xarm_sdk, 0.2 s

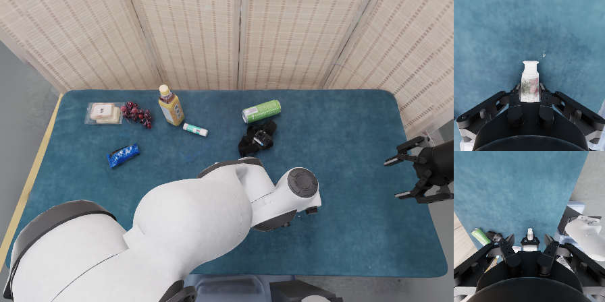R 340 -418 291, 0 34 -94, -100 0 0, 70. L 334 -180 20, 0 0 -100, -100 -3 0, 38. Camera 206 -14 858, 39 -1 -92, -8 -100 -2
right.set_servo_cartesian([339.8, -417.7, 291.2, 180.0, 20.1, -90.1])
right.set_gripper_position(696)
left.set_servo_cartesian([334.3, -179.7, 20.0, 179.8, -0.2, -88.4])
left.set_gripper_position(380)

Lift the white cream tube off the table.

right.set_servo_cartesian([339.8, -417.9, 291.2, 180.0, 20.0, -90.1])
right.set_gripper_position(695)
left.set_servo_cartesian([333.7, -178.3, 56.8, 179.1, -0.6, -88.8])
left.set_gripper_position(2)
